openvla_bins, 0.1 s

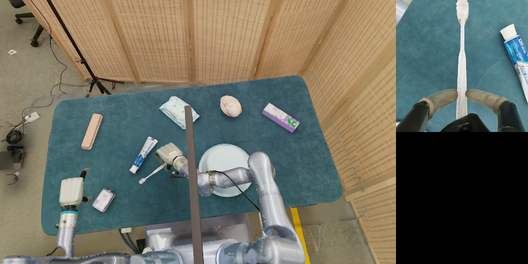R -151 147 1164, -25 61 75, -62 -70 36, 10, tips 7 102 109, -4 113 141, -13 81 90, -30 76 87, -48 78 84. L -449 213 1078, 27 -3 96, -7 -100 -2, 100, tips 8 64 139, 21 153 141, 29 76 97, 41 77 77, 57 76 69. Camera 1231, -1 -42 -91

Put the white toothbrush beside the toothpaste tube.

125 131 131 128 126 126 0 128 128 128 128 128 128 128 128 128 128 128 128 128 128 128 128 128 128 128 128 128 255 128 128 128 128 128 128 128 128 128 128 128 128 128 128 128
